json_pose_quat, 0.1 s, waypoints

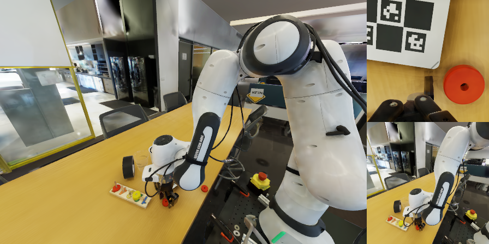R 409 218 15, 0 0 -100, -100 -4 0, 54. Camera 108 450 609, 60 -67 -43, -74 -68 3
{"arm": {"position": [0.409, 0.218, 0.015], "rotation": [0.001, 0.720, -0.694, -0.003], "gripper": 0.054}}

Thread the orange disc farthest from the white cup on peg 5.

{"arm": {"rotation": [0.003, 0.716, -0.698, -0.001], "gripper": 0.002}}
